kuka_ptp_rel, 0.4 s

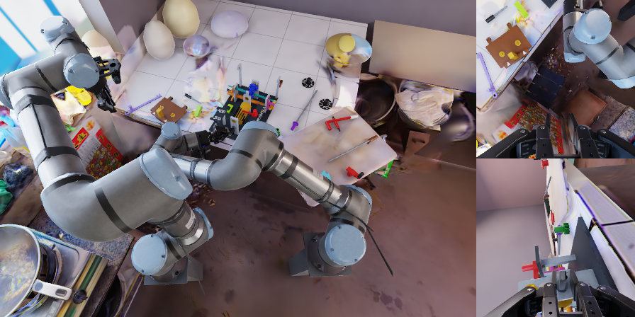R joints -28 -154 -51 -145 45 -90, 551 40 63, 30 -95 -12, 8 15 -99, 22. L joints -58 -90 -87 -92 90 107, 490 459 350, 0 0 -100, -97 -26 0, 28. Camera -122 18 1068, 47 0 -89, -4 -100 -2

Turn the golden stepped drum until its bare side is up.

R: PTP_REL {A1 -0.02, A2 -0.28, A3 0.24, A4 -0.06, A5 0.06, A6 0.10}
R: GRIP(0.0)
L: GRIP(27.4)
